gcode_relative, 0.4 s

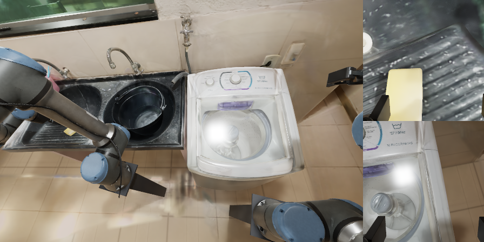R 378 -430 421, 48 1 -88, 2 -100 0, 88. L 212 833 68, 26 -15 -95, -18 -98 11, 87. Camera -25 -95 819, 44 23 -87, 25 -96 -13

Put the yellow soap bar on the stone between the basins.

T2 G91 G1 X-8.7 Y21.2 Z-18.2 A-0.3 B0.5 C-0.6 S87.6
